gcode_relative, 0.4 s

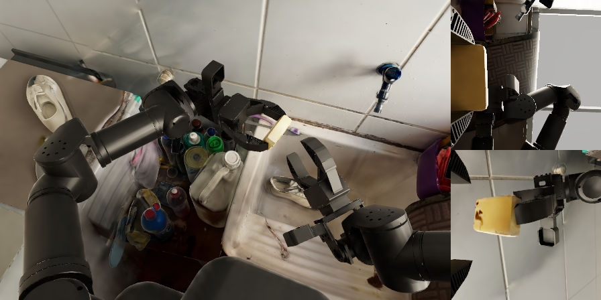R 440 -19 188, 70 70 14, -5 -16 99, 86. L 452 24 187, -28 -95 13, -96 29 2, 78. Camera 106 32 751, 43 15 -89, 32 -95 0

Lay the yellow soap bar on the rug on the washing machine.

T1 G91 G1 X14.5 Y-12.8 Z40.9 A-4.4 B3.9 C-6.8 S85.3
T2 G91 G1 X0.2 Y53.2 Z-21.5 A10.0 B0.7 C3.7 S37.1
